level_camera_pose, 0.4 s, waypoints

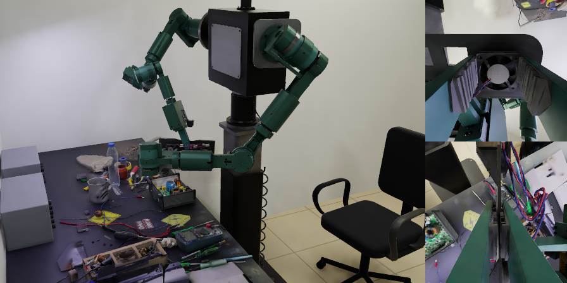R -93 549 1465, 34 92 -20, -10 -17 -98, 4. L -155 569 1447, 11 17 98, -99 -2 11, 38. Base. Camera 900, 0 34 94, 100 0 0
R477637616534592480490483402004 L461642612511517598401498511038 B500500500

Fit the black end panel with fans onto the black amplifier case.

R477634617537593496491499400000 L461641614510501600400499510000
